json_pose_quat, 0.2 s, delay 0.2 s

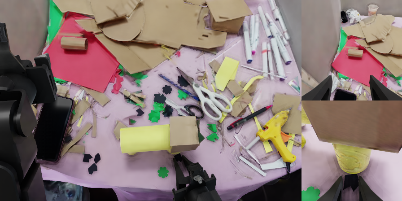R 389 -59 11, 85 30 -43, 33 -94 0, 20. L 533 240 254, 86 8 -50, 10 -100 0, 49. Camera 288 38 657, 38 -3 -92, -1 -100 3
{"right": {"position": [0.389, -0.059, 0.011], "rotation": [0.090, -0.833, -0.140, -0.528], "gripper": 0.020}, "left": {"position": [0.533, 0.240, 0.254], "rotation": [0.024, -0.864, -0.042, -0.502], "gripper": 0.049}}

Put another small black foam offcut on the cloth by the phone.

{"right": {"position": [0.393, -0.062, 0.008], "rotation": [0.086, -0.835, -0.141, -0.525], "gripper": 0.013}, "left": {"gripper": 0.050}}
